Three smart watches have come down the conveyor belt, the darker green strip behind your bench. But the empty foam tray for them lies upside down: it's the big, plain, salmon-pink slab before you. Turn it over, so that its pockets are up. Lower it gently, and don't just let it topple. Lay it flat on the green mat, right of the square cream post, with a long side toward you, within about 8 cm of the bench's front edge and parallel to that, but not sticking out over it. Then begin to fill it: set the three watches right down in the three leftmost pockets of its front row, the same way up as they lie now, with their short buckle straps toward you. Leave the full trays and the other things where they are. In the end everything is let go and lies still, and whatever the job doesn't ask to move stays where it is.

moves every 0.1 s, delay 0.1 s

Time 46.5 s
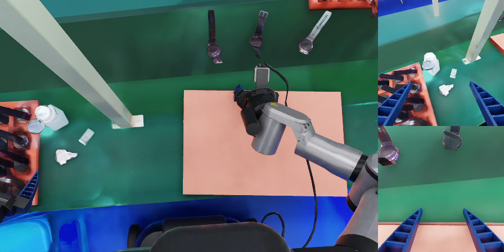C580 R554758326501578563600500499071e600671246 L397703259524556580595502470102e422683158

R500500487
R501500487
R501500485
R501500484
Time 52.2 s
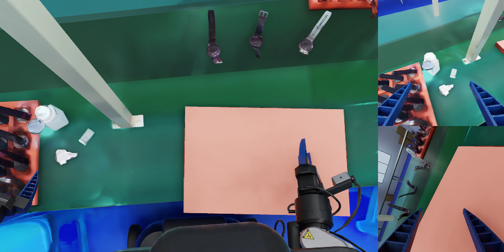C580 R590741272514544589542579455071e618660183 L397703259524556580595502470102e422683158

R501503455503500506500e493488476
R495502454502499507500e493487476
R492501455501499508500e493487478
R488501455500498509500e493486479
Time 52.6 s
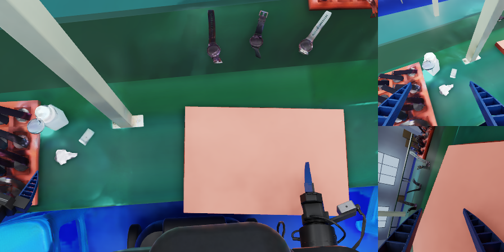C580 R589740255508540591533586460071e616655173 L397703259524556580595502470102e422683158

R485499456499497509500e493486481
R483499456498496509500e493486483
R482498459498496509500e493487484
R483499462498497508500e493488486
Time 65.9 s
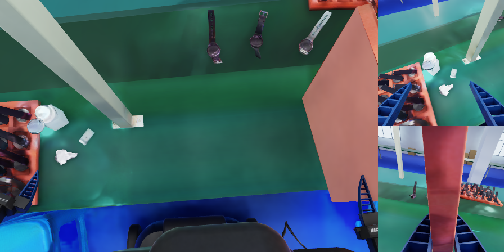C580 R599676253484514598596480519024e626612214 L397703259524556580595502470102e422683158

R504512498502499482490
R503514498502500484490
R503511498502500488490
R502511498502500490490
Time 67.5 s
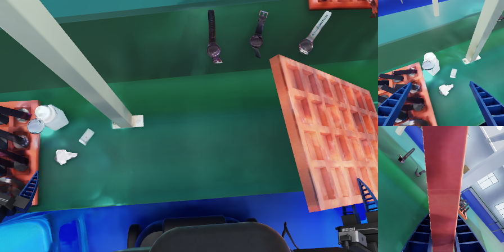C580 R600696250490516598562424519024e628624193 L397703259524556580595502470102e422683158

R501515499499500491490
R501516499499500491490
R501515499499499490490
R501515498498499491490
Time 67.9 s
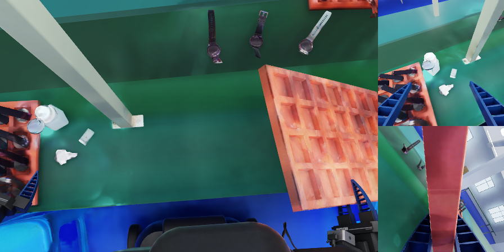C580 R599702250491519598551416521024e627628189 L397703259524556580595502470102e422683158

R501515498498499491490
R501515499498500491490
R501516499498500491490
R501512499499499494490
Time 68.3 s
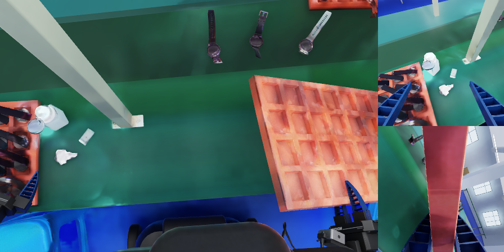C580 R599708249492522597539411523024e627631186 L397703259524556580595502470102e422683158

R502512499498499494490
R501514499498499492490
R501516499498499492490
R501516498498499492490
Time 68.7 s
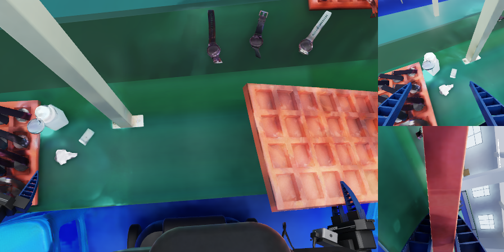C580 R599713249492525597529408526024e626634184 L397703259524556580595502470102e422683158

R501514498498499493490
R501514498497499494490
R501515498497499493490
R501516498497499492490
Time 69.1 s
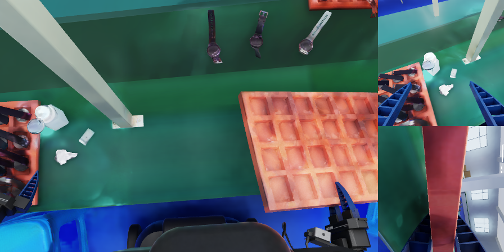C580 R598719248493528596519406529024e625637183 L397703259524556580595502470102e422683158

R501516498497498492490
R501514498498498493490
R501514498498499493490e495508492
R501516498497498493490
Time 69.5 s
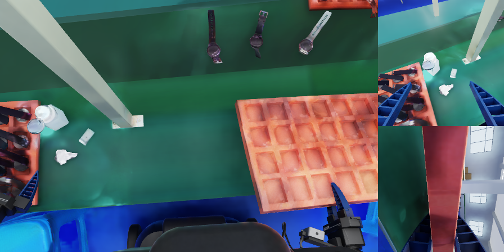C580 R598725248494532595508406532024e624640181 L397703259524556580595502470102e422683158

R501515498497498493490
R501515498497498492490
R502513499498499493490
R502510499499499497490
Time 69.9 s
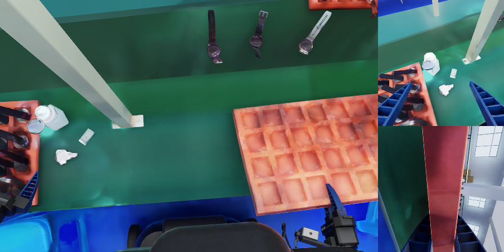C580 R598730247494535593497407535024e623643179 L397703259524556580595502470102e422683158

R502509500
R501512497500500500515
R500515495500501500515
R501516494499501499513
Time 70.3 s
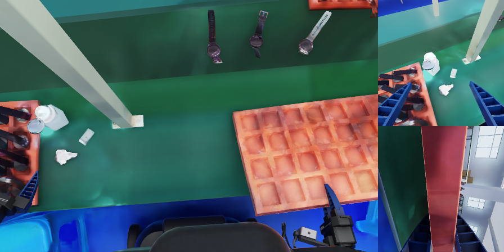C580 R599734246494535594496406535037e621646178 L397703259524556580595502470102e422683158

R501516495
R501512496
R500512496500500500506
R500514496500500500506
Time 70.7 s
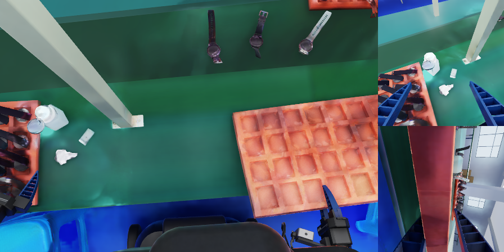C580 R599739245495535594496406535041e619651176 L397703259524556580595502470102e422683158

R501516496
R501517496
R501517496
R501513496
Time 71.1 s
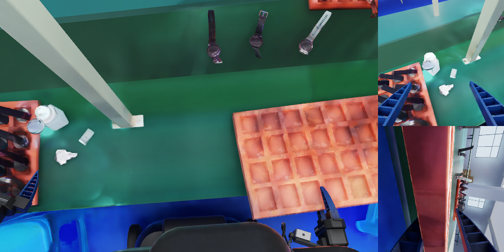C580 R599745244495535594496406535044e617656176 L397703259524556580595502470102e422683158

R501512497499500500505
R500513497499500500505
R500514497
R500513497
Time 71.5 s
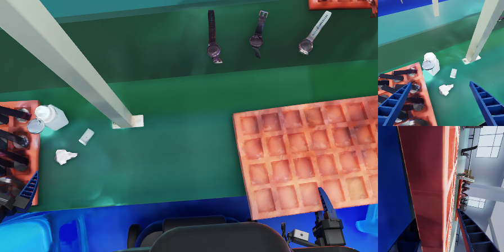C580 R599749243495535593496406535049e615659176 L397703259524556580595502470102e422683158

R500512498
R500510498
R500509498
R501509498
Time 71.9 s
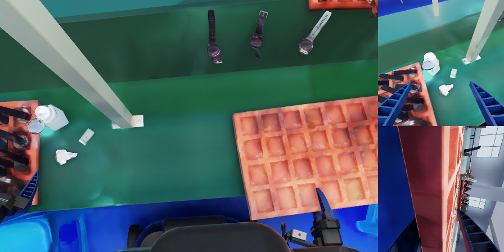C580 R599752243495535593496406535049e614663176 L397703259524556580595502470102e422683158

R501508499
R500508499
R500507499
R500507498
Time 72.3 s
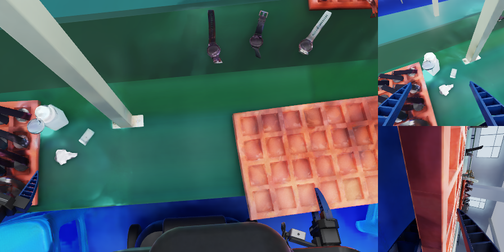C580 R599755243495535593496406535049e612665176 L397703259524556580595502470102e422683158

R500507498
R500506499
R500506499500500500507
R500506499500500500507
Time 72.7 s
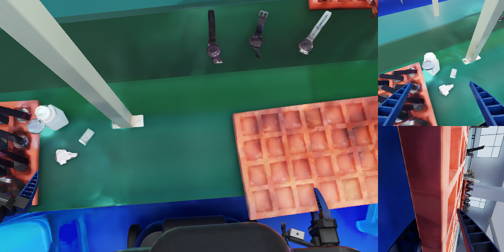C580 R599757243494535594496406535052e611667176 L397703259524556580595502470102e422683158

R501507498
R500507498
R500507499
R500507499
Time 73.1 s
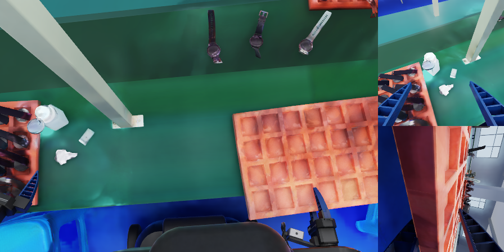C580 R599759243494535594496406535056e610669177 L397703259524556580595502470102e422683158

R500505499
R500503499
R500503498
R500503498
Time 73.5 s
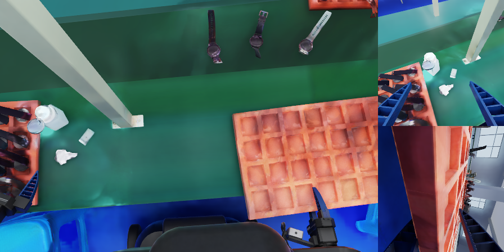C580 R599759243494535594496406534056e609670177 L397703259524556580595502470102e422683158

R500502498
R500502498
R501502499
hold
hold
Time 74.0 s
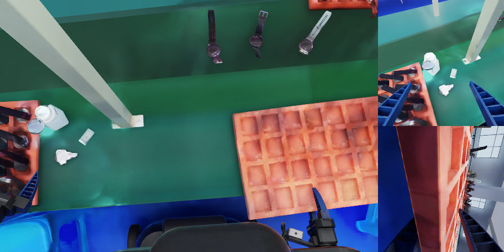C580 R599760243494535594496406535056e609670177 L397703259524556580595502470102e422683158

hold
R500502495499500500506
R500503492499500500506
R500502488
R500500486
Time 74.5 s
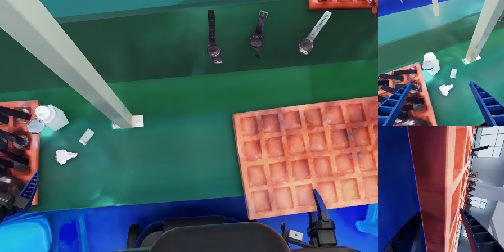C580 R599761240495536593496407536061e609670176 L397703259524556580595502470102e422683158

R500500484
R500500484
R500500484
R500500488
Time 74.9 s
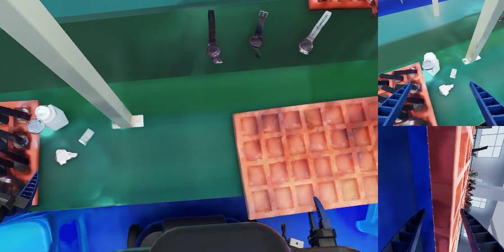C580 R600761234495536593496407536061e607670174 L397703259524556580595502470102e422683158

R500500488
R500500486
R500501484
R500500484
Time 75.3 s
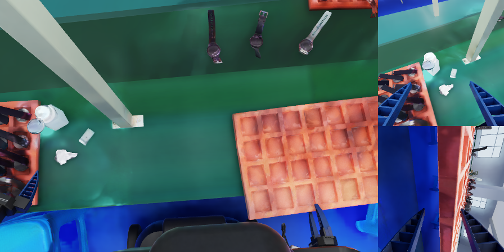C580 R600761229495536593496407536061e606671172 L397703259524556580595502470102e422683158

R500500485
R500500488
R500500494500508521500
R500500498500516542500
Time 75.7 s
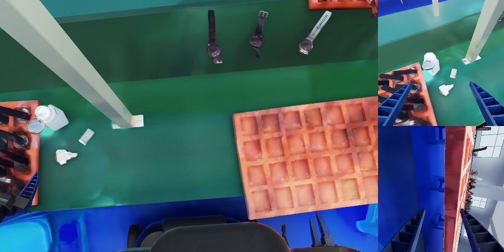C580 R600761224495536593512408536061e604671172 L397703259524556580595502470102e422683158

R500499500500518547500
R500498501500518548500
R499498501499517548500
R500499502499517547500
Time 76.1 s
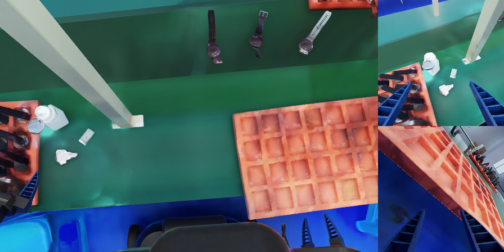C580 R601761224495536593579444526061e606671173 L397703259524556580595502470102e422683158

R500499502500518547500
R499499502500518547500
R506498501497509525518
R512496502494501504518
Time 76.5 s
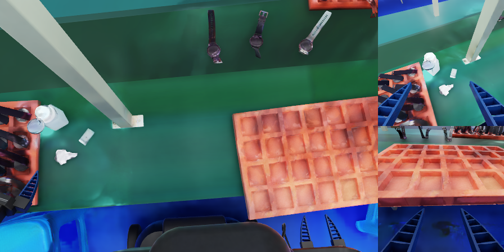C580 R601761225494537593600500506069e609669176 L397703259524556580595502470102e422683158

R514494502494499500510
R510494502496499500500
R511495502496500500517e511483501
R512495502495500500517e512481502
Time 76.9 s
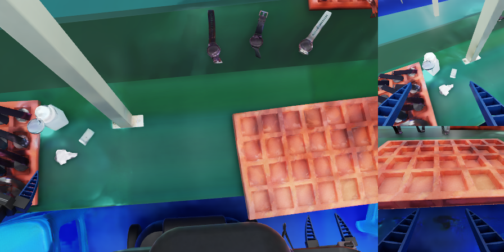C580 R606759225494545589600500507086e615662178 L397703259524556580595502470102e422683158

R514494502494499500509
R510495502495499500500
R505496508
R500498513
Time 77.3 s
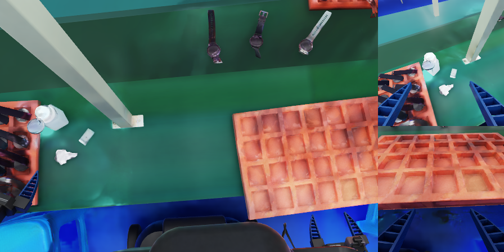C580 R610758226493551586600500508095e619657180 L397703259524556580595502470102e422683158

R500499514
R500499514
R500498515
R500497518
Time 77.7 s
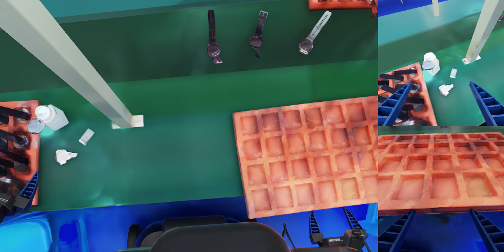C580 R610758231493551586600500508095e620656182 L397703259524556580595502470102e422683158

R500498519
R500498519
R500498513
R500498512
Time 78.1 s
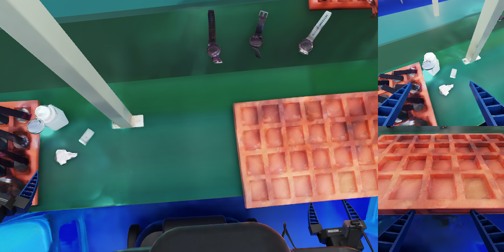C580 R609758237493551586600500508095e621655184 L397703259524556580595502470102e422683158

R500498515
R500497519
R499497519
R499498518
